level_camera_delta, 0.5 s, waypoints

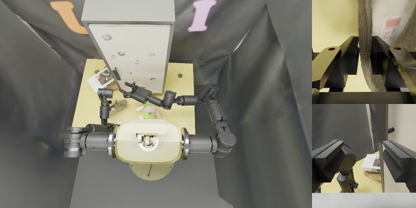R -211 935 424, -85 23 47, 51 17 84, 51. L -433 1337 381, -11 99 -9, 64 0 -77, 14. Camera 1421, 1 95 31, 100 -1 0

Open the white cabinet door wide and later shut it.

R500468511510501491502 L500500500500500500486
